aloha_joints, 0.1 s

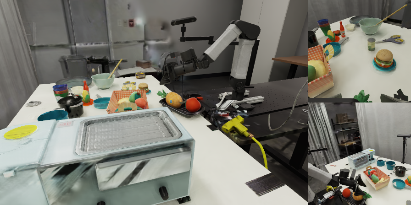R joints -19 87 37 27 22 13, 371 -186 128, 69 -64 -35, -70 -71 -7, 73. Camera 758 749 441, -30 -87 -40, -94 33 0
[-0.333, 1.517, 0.654, 0.476, 0.387, 0.229, 0.99]

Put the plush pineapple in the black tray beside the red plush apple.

[-0.302, 1.419, 0.702, 0.295, 0.411, 0.249, 1.00]
